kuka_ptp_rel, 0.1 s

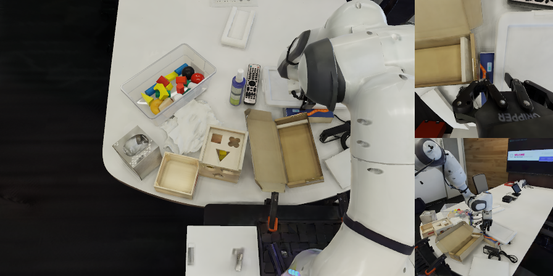R joints 9 53 -17 -103 25 149 68, 608 -87 72, -5 0 -100, 100 -5 -5, 45. Camera -10 293 1008, 45 -2 -89, -1 -100 1

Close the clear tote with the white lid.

GRIP(40.4)
